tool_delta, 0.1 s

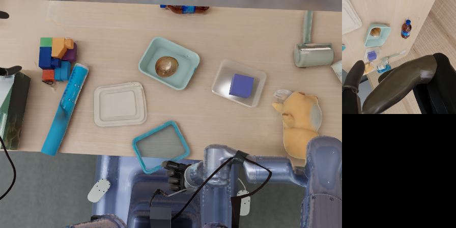R -29 960 -4, -67 35 65, 25 94 -24, 5, tips -21 102 102, -46 116 127, -42 76 82, -54 86 64, -63 85 45. L -354 651 259, 70 60 39, -9 -47 88, 100, tips 13 66 138, 25 155 145, 30 82 92, 50 88 87, 55 83 59. Camera 980, 0 99 16, 100 0 0

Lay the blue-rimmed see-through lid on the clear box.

R516466487501505501495t500500500 L500500500500500500499t500500500
